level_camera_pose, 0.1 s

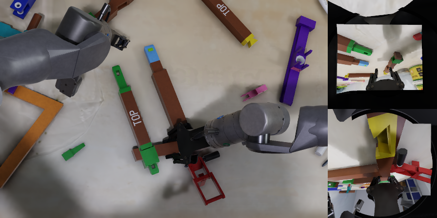R 167 829 112, -49 87 -10, 20 0 -98, 26. L 31 779 356, 25 87 43, -86 -1 51, 44. Camera 848, 18 96 23, 98 -18 0
R542707278451587490520500402026 L508695339525587543414499551044

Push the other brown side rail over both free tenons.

R542707278451587490520500402014 L505695346528587541418499557044
